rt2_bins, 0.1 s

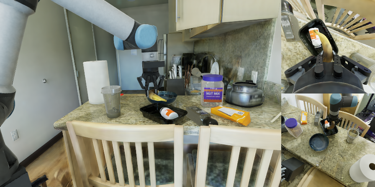R 572 -248 128, 0 0 -100, -63 78 0, 30. Camera -104 -578 331, 84 48 -26, 49 -87 -6

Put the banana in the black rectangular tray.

0 128 128 124 128 128 126 166
